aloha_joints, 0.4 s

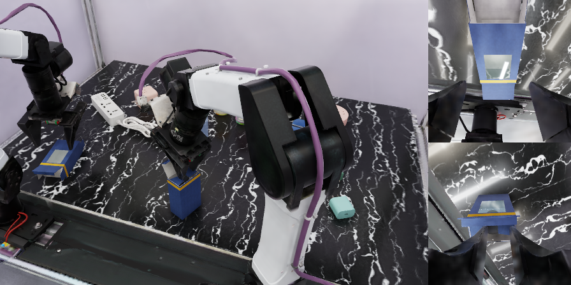R joints 51 88 67 -45 -7 -17, 197 -39 119, 17 38 -91, 94 -34 3, 30. L joints 7 78 52 -60 -1 -10, 191 328 82, 6 2 -100, 29 -96 0, 86. Camera -305 -324 651, 72 31 -63, 40 -92 0
[0.117, 1.367, 0.904, -1.052, -0.013, -0.167, 0.99, 0.893, 1.543, 1.170, -0.785, -0.114, -0.296, 0.35]

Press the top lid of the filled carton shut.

[0.117, 1.367, 0.904, -1.052, -0.013, -0.167, 1.00, 0.894, 1.546, 1.380, -1.019, -0.132, -0.298, 0.33]
